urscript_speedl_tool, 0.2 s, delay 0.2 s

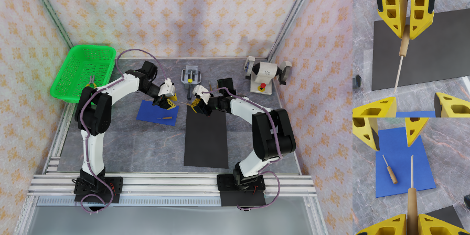R 77 806 521, -78 56 27, 35 3 94, 8. L -16 797 532, 82 55 -18, -23 2 -97, 30. Camera 928, -1 87 49, 100 1 0

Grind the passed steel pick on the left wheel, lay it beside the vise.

speedl(in_tool([-0.058, 0.171, -0.124, -0.93, 0.03, 0.65]), a=5) # right
rq_move(255) # right
speedl(in_tool([-0.194, 0.041, 0.000, 0.35, -0.03, -0.34]), a=5) # left
rq_move(172) # left
